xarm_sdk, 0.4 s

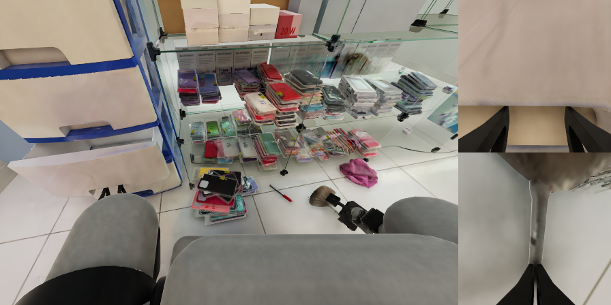R 364 -451 1, 36 -14 -92, 63 -69 35, 2. L 378 474 224, 82 18 55, 20 -98 2, 44. Base. Camera 66 60 727, 69 0 -72, 0 -100 0
right.set_servo_cartesian([363.6, -450.7, 1.1, 159.2, -9.2, 46.0])
right.set_gripper_position(20)
left.set_servo_cartesian([377.5, 474.0, 223.7, 1.9, -56.9, -170.0])
left.set_gripper_position(414)
base.move(0.0, 0.0, 0.0)

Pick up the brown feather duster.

right.set_gripper_position(0)
left.set_servo_cartesian([331.3, 457.6, 223.8, 1.0, -57.0, -170.1])
left.set_gripper_position(423)
